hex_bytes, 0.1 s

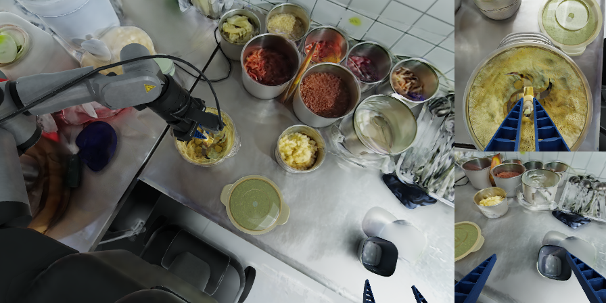R 377 623 -180, 11 57 81, 99 -2 -12, 101. L -69 702 217, 42 89 -18, -37 -1 -93, 14. Camera 839, 0 97 23, 100 0 0

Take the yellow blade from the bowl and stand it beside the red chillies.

80080080080080080000091A8115EF80A8097FAFFF
